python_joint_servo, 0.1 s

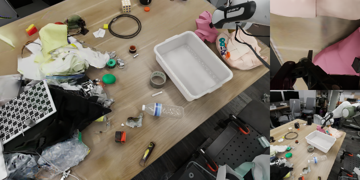R joints -33 66 -6 -72 10 163 -35, 658 -507 55, 33 -26 -91, 18 96 -21, 65. Camera 310 406 826, 35 -28 -89, -62 -78 0
arm.servo_j([-0.568, 1.144, -0.113, -1.264, 0.170, 2.848, -0.611])
arm.gripper.move(0.065)

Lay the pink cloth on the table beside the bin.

arm.servo_j([-0.571, 1.147, -0.109, -1.259, 0.173, 2.849, -0.623])
arm.gripper.move(0.084)
